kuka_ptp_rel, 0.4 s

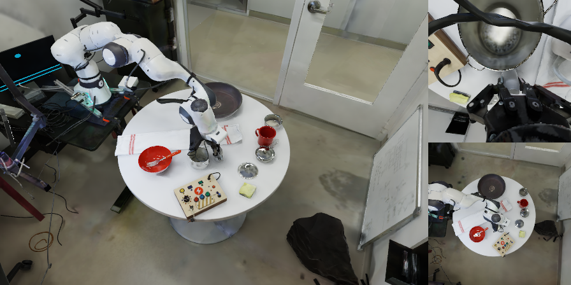R joints -2 68 -14 -62 30 139 -48, 806 -127 33, 24 10 -97, -37 93 0, 40. Camera 1063 -893 1061, -23 61 -76, 94 35 0

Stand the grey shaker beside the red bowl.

PTP_REL {A1 1.10, A2 -6.95, A3 -0.36, A4 -7.68, A5 -0.19, A6 0.38, A7 -0.68}
GRIP(0.0)
